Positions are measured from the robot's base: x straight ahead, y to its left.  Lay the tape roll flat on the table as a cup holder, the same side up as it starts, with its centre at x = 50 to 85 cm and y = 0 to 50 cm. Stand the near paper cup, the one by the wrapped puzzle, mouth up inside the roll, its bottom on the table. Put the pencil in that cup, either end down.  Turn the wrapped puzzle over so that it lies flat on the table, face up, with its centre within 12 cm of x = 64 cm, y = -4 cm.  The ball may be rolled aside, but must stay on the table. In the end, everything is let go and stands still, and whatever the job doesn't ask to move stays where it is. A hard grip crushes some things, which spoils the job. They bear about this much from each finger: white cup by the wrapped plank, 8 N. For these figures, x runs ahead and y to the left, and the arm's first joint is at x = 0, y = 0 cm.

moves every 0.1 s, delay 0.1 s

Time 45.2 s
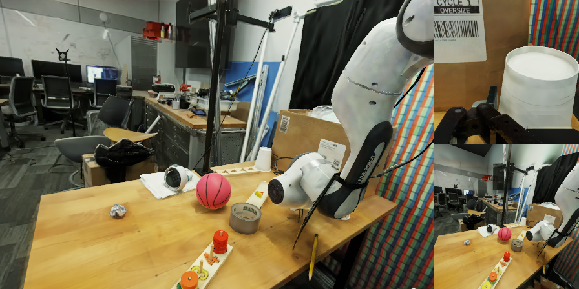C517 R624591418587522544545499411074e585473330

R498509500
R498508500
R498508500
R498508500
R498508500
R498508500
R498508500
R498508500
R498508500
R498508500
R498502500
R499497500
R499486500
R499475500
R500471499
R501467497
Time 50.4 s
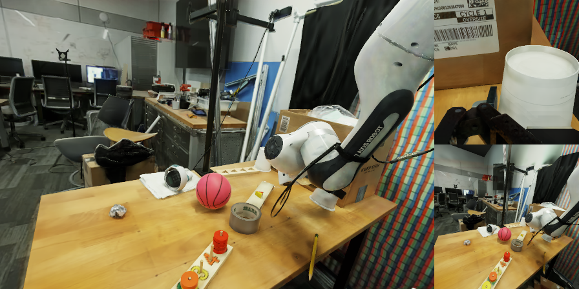C517 R608583414576555536541503409074e593462316

R465494482489497528500
R464493482490497528500
R464492482491497528500
R464491482491497528500
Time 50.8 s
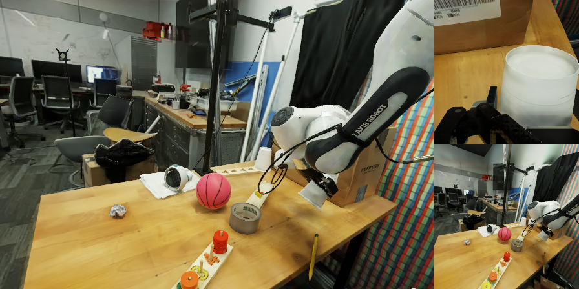C517 R596583410558577527539503408074e597458310

R464490482492497527500
R465489483492497527500
R465488484492497527500
R465487484493498527500
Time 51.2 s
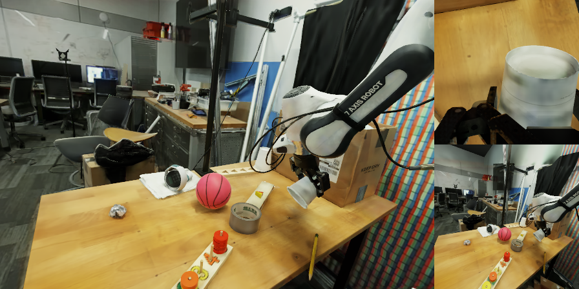C517 R584582406536592517537503407074e600455305

R466486485493498526500
R466486486494498526500
R466486486494498526500
R467486487495498526500
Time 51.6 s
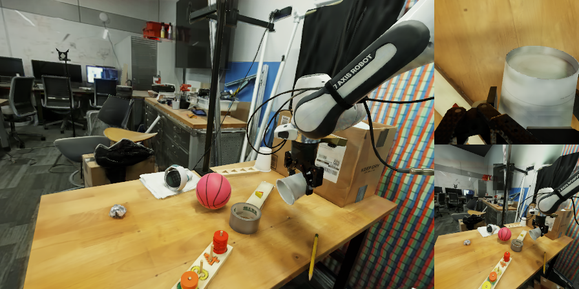C517 R572579401510599506534503406074e601454302

R468485488495498525500
R469486489495498524500
R470486488494499524500
R470487487493499524500
